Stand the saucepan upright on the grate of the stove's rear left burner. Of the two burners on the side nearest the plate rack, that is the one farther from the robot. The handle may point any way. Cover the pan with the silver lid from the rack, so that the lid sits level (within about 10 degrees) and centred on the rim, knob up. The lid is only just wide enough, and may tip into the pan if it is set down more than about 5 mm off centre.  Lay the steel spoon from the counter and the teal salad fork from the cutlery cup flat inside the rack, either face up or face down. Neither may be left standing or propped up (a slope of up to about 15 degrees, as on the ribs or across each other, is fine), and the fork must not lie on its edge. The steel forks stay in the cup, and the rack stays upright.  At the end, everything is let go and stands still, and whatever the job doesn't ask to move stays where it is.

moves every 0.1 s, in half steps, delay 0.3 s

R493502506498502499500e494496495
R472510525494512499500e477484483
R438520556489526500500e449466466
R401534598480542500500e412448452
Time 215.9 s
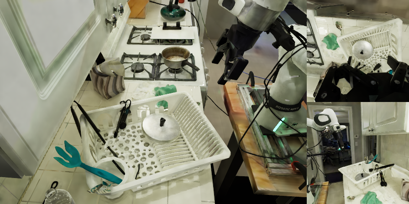C543 R546591378476596512500512401087e676519402

R375554648474558499500e371430447
R363572699470572500500e334422454
R369590750468584503500e302422477
R406568686476564500500e344442496
R429580718477570503500e336452523
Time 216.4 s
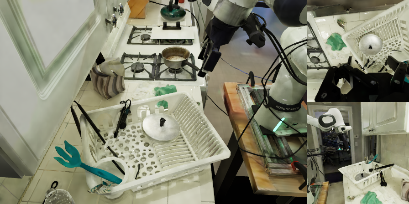C543 R531596398476597509475503403087e665514397

R455590758479580508500e333464550
R472568704483564508500e376478543
R507588749486572507500e368484570
R547602773488580508500e373494594
R541578711492562508500e404500578
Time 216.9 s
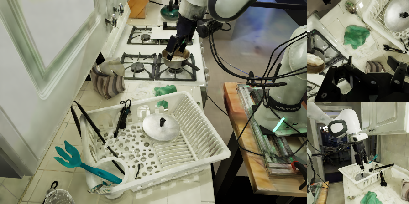C543 R521612444477597507433489427087e638505398

R579592726493566506500e408508597
R604596719496568505500e422516605
R630598718498570504500e435522611
R631590688499562502500e447524603
R596566628499544502500e463520578
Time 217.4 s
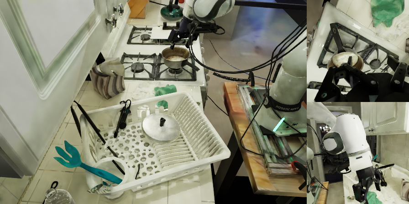C543 R534629487477597513409484462087e620504412

R543536570501526503500e477514547
R504512530500512504500
R487498510500506504500
R486492502
R491492505
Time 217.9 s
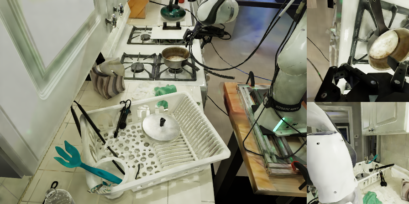C543 R554642512482597518402484488087e613507425

R496494505
R498494505
R498496504
hold
hold
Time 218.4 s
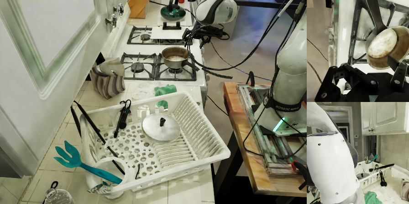C543 R552642512481596518402483489087e613507426

hold
hold
R497518503500500500460
R493536506500500500460
R489558510500500500460
R487574514501498498460
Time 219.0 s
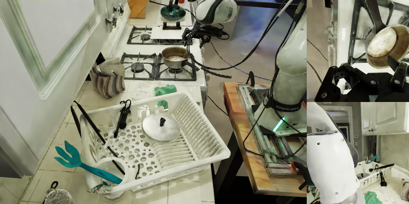C543 R552641513481596519402482490086e612508427

R488574517501496498469
R490566517501494498478
R492550518501494498487
R493536516501494498495
R494524513501494498500
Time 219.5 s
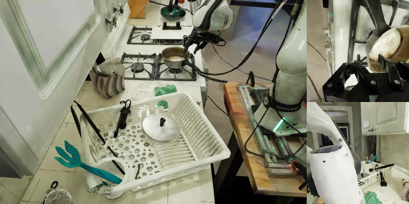C543 R550651513481596519402482492040e607511432

R496516509501494498500
R499510508501494498464
R499506506501494498464
R500504504501494498467
R502504505501494498476
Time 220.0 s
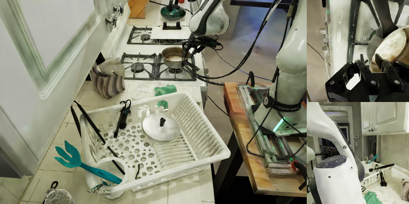C543 R549656515481596519402482493033e604513437

R503506503501494498485
R503506503501494498493
R503504503500496500495
R504504502500498500495
R504504502500500500495
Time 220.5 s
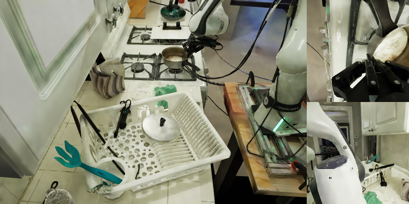C543 R549656515481596519402483491005e604513437

R502504501
R503504499
R503504499
R503504499
R503490499
R503476499
R503466499
R503454499
R501454498
R499456497
R496458494
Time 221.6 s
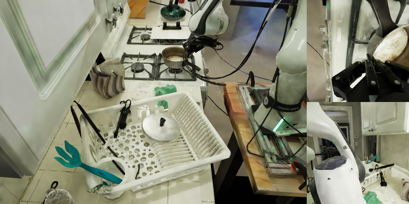C543 R550656516481596519402483490005e604513437

R496462494
R496462494
R496462494
R496466494
R494474493
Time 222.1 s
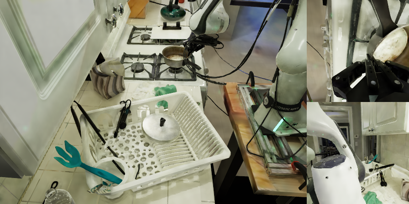C543 R550654516481596519402483489005e605513436

R497486492
R501498492
R505506494
R503508497
R502506501
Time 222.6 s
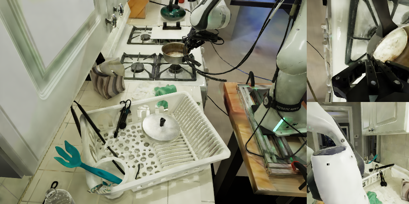C543 R549649516481596519402482490005e607511433

R498504504
R498502505
R498502505
R498502505
R498502505
R498502505
R498502505
R498502504
R498504504
R499504502
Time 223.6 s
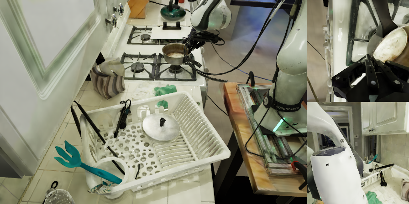C543 R550650515481596519402483490005e607511433

hold
hold
hold
hold
hold
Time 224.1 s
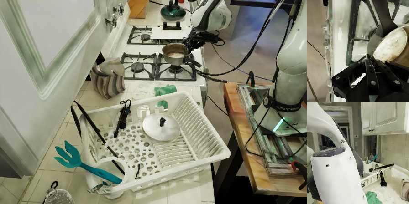C543 R550650515481596519402483490005e606511433

R474498504
R450500504500498500495
R423502505498496499495
R408506505
R405508506496496500495
R406510509495498498495
R407510511495498498495
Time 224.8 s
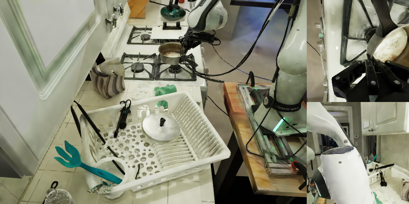C543 R541649516480596520402482488005e603513434

R407510511495498498495
R407508511495498498495
R409508512495498498495
R407508513495498496495
R407508513495498496495
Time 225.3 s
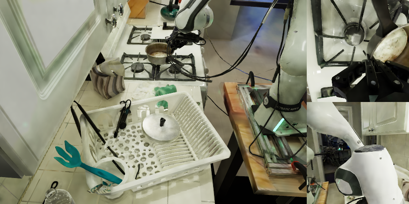C543 R522650517478596518403480485005e596517438

R407510513495498496495
R409510512495498496495
R436510511
R444512512
R453512512497500497495
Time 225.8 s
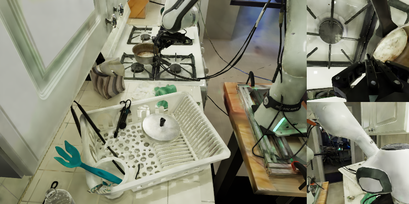C543 R504650518477596517404480483005e588523441

R456512511
R464510508
R476516505498500495495
R488522501496500494495
R497524501496500494495
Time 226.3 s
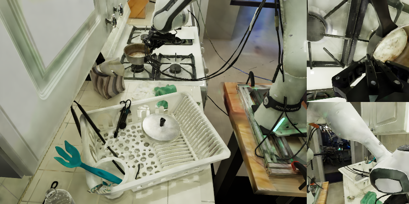C543 R494652519476596516404479482005e582528443

R502524501498500495495
R502518501
R502516501
R502516501
R502512501
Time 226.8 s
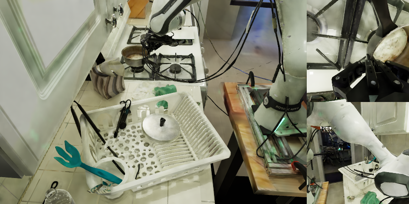C543 R492656519477596515404480481005e580531445

R502510501
R499508502
R499506502499502497527
R502506501499502497527
R502506501499502497526
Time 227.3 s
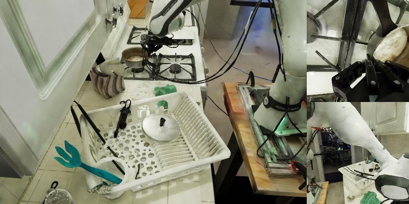C543 R492658519478596515404481481005e579532445

R505510498499502497518
R508512497497502497509
R508512497
R506510496
R503506497
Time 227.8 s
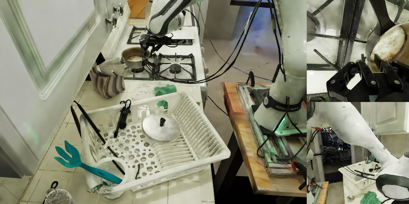C543 R491657520477596515404480482032e579533445

R503500497
hold
hold
hold
hold
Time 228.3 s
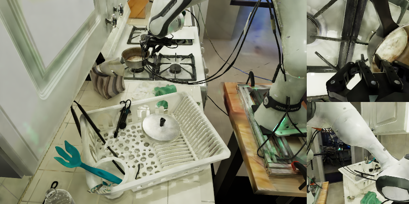C543 R492659520478597515403481482032e579533445

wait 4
R507474494
R513450490
R522420475500500500536
R530398458500500500536
R537410431500500500534
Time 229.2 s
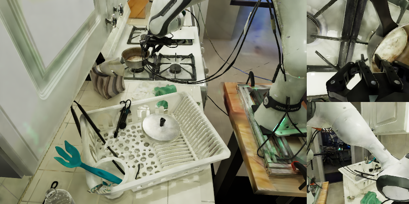C543 R492657520479597515403481482032e580531444

R541432409500500500525
R543458394500500500517
R543476390500500500508
R541484393
R537484398
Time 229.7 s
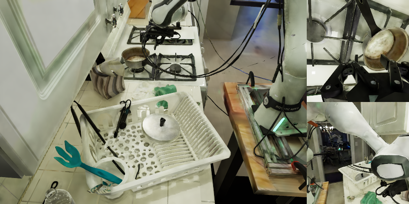C543 R494642511479597515403481482068e586522437

R536482400
R535480402
R533478401
R532478403
R531478402
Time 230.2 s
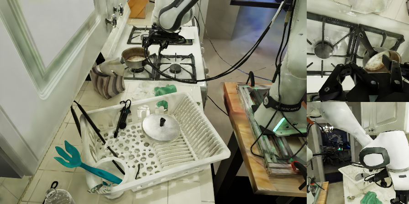C543 R499641492480597514403483482067e592515428

R530478404502498505500
R530478404502496505500
R528478403504496506500
R526480402504494506500
R523480399504494506500
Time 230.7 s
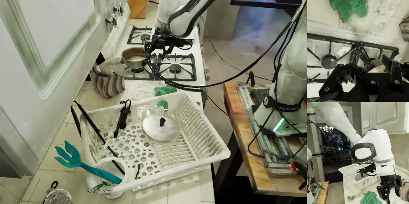C543 R503638475481597514403484482067e600510421

R521482398505490509500
R519482399505490509500
R517484398505488509500
R517484398505486509500
R515484397507482510500
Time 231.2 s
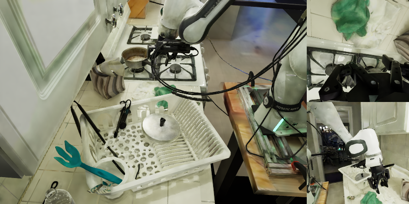C543 R506636457480597515404484477067e607507415

R514484399507480510500
R513486398507478510500
R510486399508476508500
R508488398509472509500
R504490399511468509500
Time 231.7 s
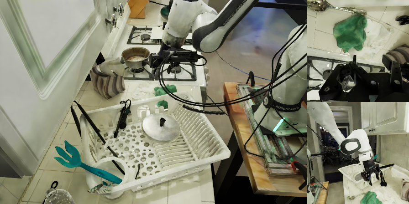C543 R508634439477596517407483467067e614505410

R504492399510464511500
R504494399510462511500
R504494399510462511500
R504496399511464509500
R504500397509468509500
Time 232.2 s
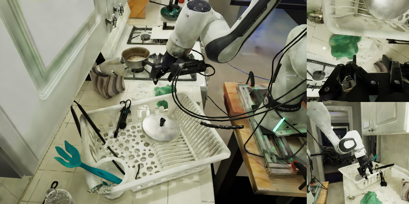C543 R508634421471594518416484448067e618504405

R505504399508470508500
R509510401506474507500
R510514408504478506500
R510512434501486507500
R508516442498490505500
